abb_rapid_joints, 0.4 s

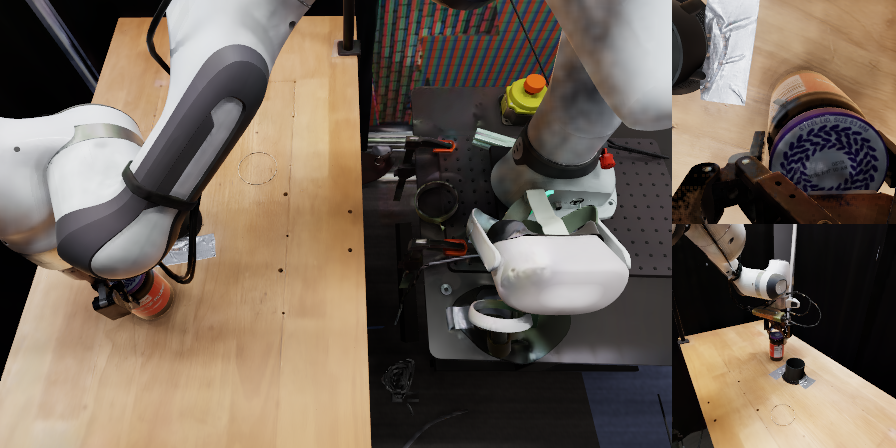R joints 8 44 17 -85 -15 127 4, 667 263 94, 0 -1 -100, -43 90 -1, 76. Camera 326 463 725, 4 -45 -89, -100 -7 -1
MoveAbsJ [8.2,44.1,17.0,-84.6,-15.2,127.0,4.3], vmax, fine, tool0;
g_MoveTo 76.4;

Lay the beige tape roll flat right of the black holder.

MoveAbsJ [7.6,41.8,17.8,-84.9,-14.2,124.7,3.6], vmax, fine, tool0;
g_MoveTo 87.8;
